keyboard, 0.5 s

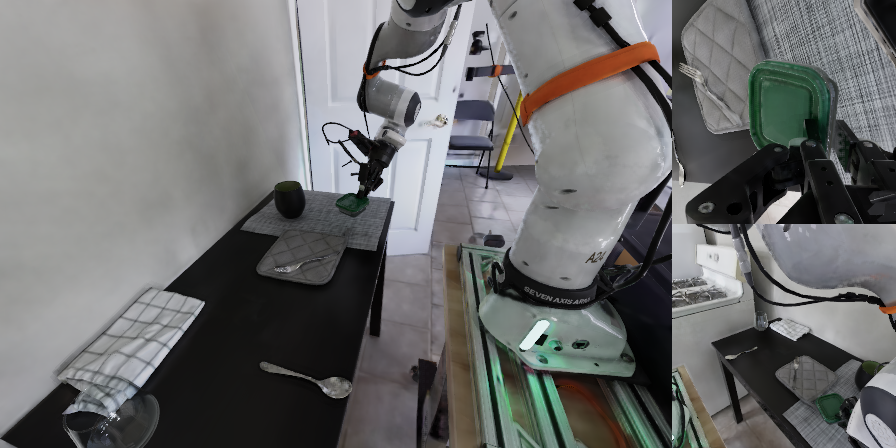R 66 389 774, -47 73 -50, 48 68 55, 14. Camera 479, -2 54 84, 100 4 0

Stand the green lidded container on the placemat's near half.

> d15 f42 w39 e3 x14
